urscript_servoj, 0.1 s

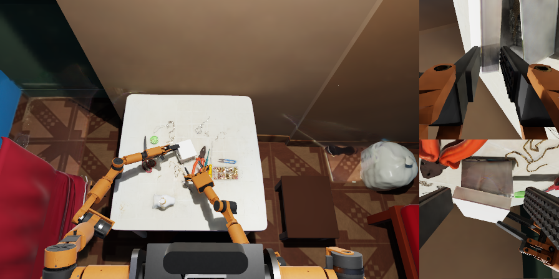R joints 107 -111 -96 -45 17 10 140, 535 71 82, 76 39 -51, -46 89 0, 70. L joints -110 -80 120 -44 77 -38 29, 629 163 101, 45 -75 -48, -2 53 -85, 20. Camera 29 6 1496, 42 -2 -91, 0 -100 2
servoj([1.8737, -1.9370, -1.6689, -0.7903, 0.3053, 0.1742, 2.4349]) # right
rq_move(9) # right
servoj([-1.9267, -1.3962, 2.0985, -0.7746, 1.3487, -0.6632, 0.4991]) # left
rq_move(183) # left

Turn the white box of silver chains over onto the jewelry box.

rq_move(0) # right
servoj([-1.9330, -1.4227, 2.0338, -0.6912, 1.2924, -0.7284, 0.6288]) # left
rq_move(197) # left
